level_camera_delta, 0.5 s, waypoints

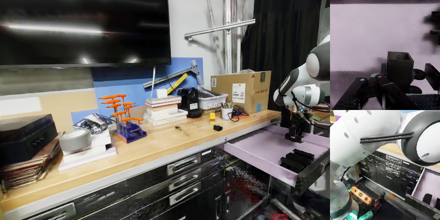R 748 403 725, 1 100 -2, -90 0 -44, 56. Camera 657, -2 23 97, 100 7 0

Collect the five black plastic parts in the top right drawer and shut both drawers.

R496542510502500502460
